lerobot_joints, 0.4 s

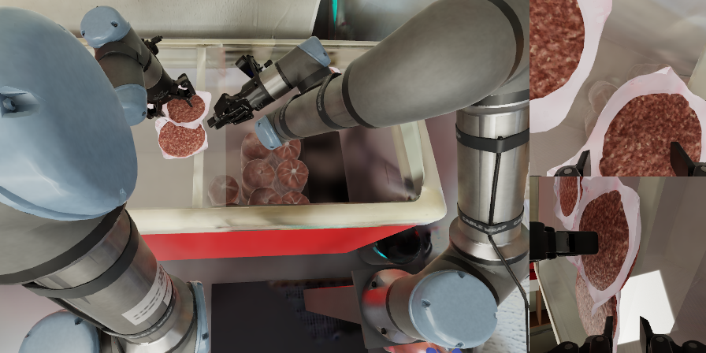R joints -60 -133 -111 -7 145 23, 481 78 4, -24 80 -55, 16 -52 -84, 26. L joints -82 -109 -121 -37 77 -15, 525 175 5, 8 -22 -97, 36 -90 24, 70. Camera 56 41 722, 35 -10 -93, -10 -99 7
{"right_j1.pos": -59.8, "right_j2.pos": -132.7, "right_j3.pos": -111.4, "right_j4.pos": -6.6, "right_j5.pos": 144.6, "right_j6.pos": 22.8, "right_grip.pos": 29, "left_j1.pos": -82.5, "left_j2.pos": -108.6, "left_j3.pos": -121.3, "left_j4.pos": -36.9, "left_j5.pos": 76.8, "left_j6.pos": -14.9, "left_grip.pos": 80}

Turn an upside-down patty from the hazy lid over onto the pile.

{"right_j1.pos": -59.8, "right_j2.pos": -132.7, "right_j3.pos": -111.4, "right_j4.pos": -6.6, "right_j5.pos": 144.6, "right_j6.pos": 22.8, "right_grip.pos": 29, "left_j1.pos": -84.0, "left_j2.pos": -109.3, "left_j3.pos": -120.2, "left_j4.pos": -36.9, "left_j5.pos": 76.9, "left_j6.pos": -16.5, "left_grip.pos": 80}
